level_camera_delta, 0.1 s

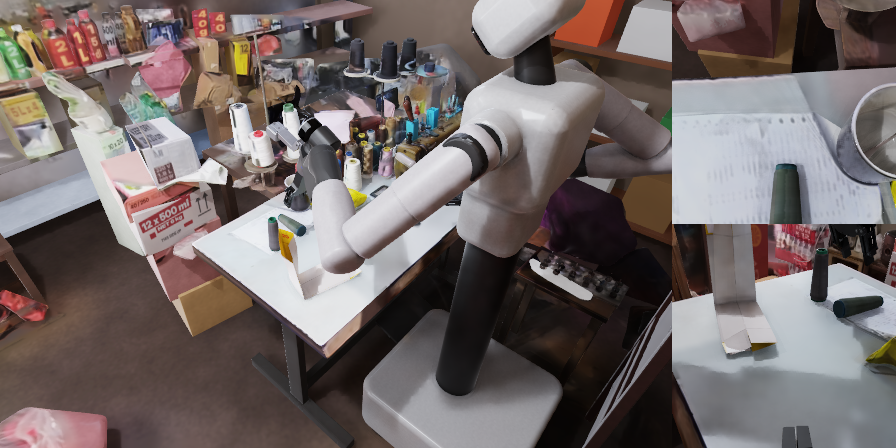R 277 732 1004, -94 24 -26, -26 0 96, 0. L -121 733 1020, -29 91 30, 71 -1 70, 45. Camera 861, 0 63 78, 100 1 0

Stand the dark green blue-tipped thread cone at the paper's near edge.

R500500500 L476508523483502486499
